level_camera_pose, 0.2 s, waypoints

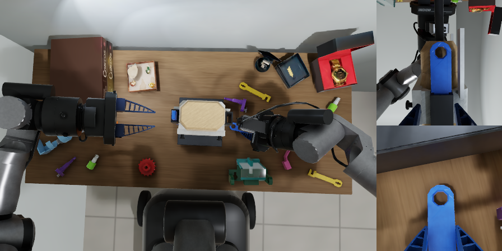R 154 845 43, -48 87 11, 21 0 98, 25. L -113 608 54, 97 26 -3, 3 0 100, 30. Camera 858, -4 100 6, 100 4 0
R539711261452587511521500598025 L472652263597526497503500600030

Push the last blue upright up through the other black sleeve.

R538710261452587511522500598011 L472652263597526497503500600000
